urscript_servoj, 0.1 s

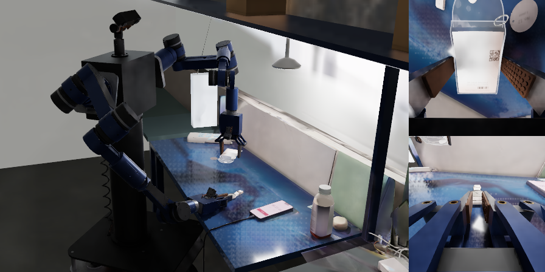R joints -44 46 -71 42 -47 26, 474 -161 14, 38 91 -19, 92 -39 0, 15. L joints -12 86 -63 -106 80 20, 428 31 109, 0 0 -100, -100 6 0, 68. Camera 935 -1677 843, -32 88 -34, 94 34 0
servoj([-0.7754, 0.8072, -1.2357, 0.7274, -0.8151, 0.4481]) # right
rq_move(205) # right
servoj([-0.2140, 1.4938, -1.1053, -1.8431, 1.3899, 0.3420]) # left
rq_move(25) # left

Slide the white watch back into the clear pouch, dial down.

servoj([-0.7678, 0.7823, -1.2660, 0.7276, -0.8088, 0.4257]) # right
rq_move(255) # right
rq_move(162) # left
